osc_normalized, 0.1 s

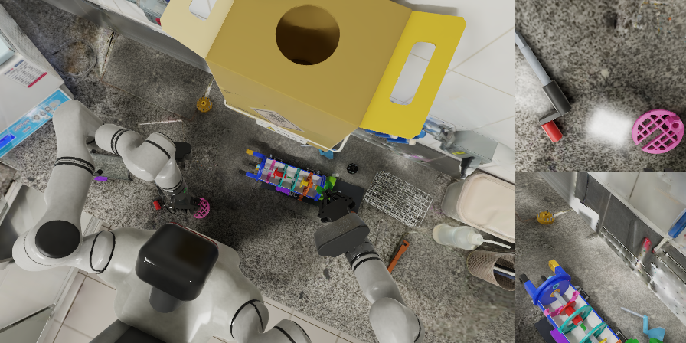R 308 -236 208, 53 40 -74, 78 -58 25, 8. L 117 94 80, -32 -13 -94, 39 -92 0, 12. Camera 216 -84 933, 10 4 -99, 41 -91 0

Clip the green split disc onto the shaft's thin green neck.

[-0.008, 0.024, -0.003, -0.082, 0.068, -0.017, 1.00, 0.000, 0.000, 0.000, 0.000, 0.000, 0.000, 0.62]
